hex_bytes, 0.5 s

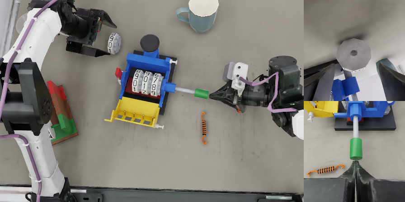R 105 805 274, -91 34 24, 25 -1 97, 0. L -193 830 470, 33 92 21, 26 -30 92, 79. Camera 891, -7 95 31, 100 7 0

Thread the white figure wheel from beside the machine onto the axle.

800800800800800800FFF82C8048AA80080080025B
